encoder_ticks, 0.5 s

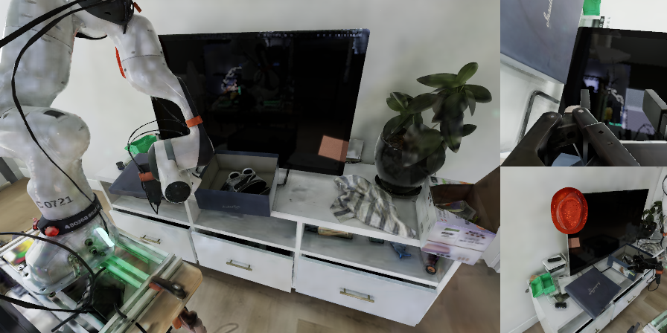R joints 15 35 -36 -158 113 84 -90, 380 57 397, 62 74 -26, 16 21 96, 54. Camera -174 -631 906, 71 42 -56, 48 -88 -5
2214,2443,1642,247,3332,2999,1020,54

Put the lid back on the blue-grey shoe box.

1988,2992,1843,666,3295,2688,820,54
